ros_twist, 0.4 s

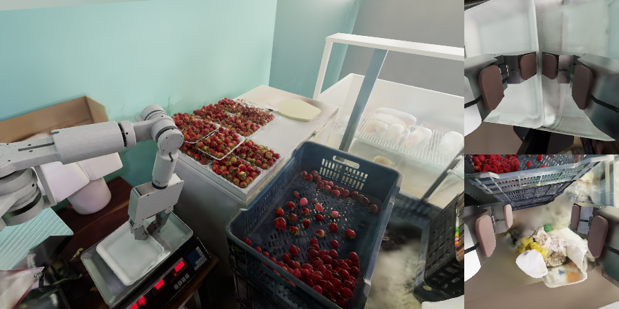R 265 -514 530, 31 0 -95, 60 -78 20, 101. L 512 320 142, -1 37 -93, 69 -67 -27, 15. Base. Camera 60 0 874, 78 1 -62, 1 -100 -1

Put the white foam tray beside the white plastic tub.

right_twist: {linear: {x: 0.000, y: 0.000, z: 0.000}, angular: {x: 0.00, y: 0.00, z: 0.00}}
right_gripper: {position: 0.101}
left_twist: {linear: {x: 0.000, y: 0.000, z: 0.051}, angular: {x: 0.00, y: 0.00, z: 0.01}}
left_gripper: {position: 0.015}
cmd_vel: {linear: {x: 0.000, y: 0.000}, angular: {z: 0.000}}
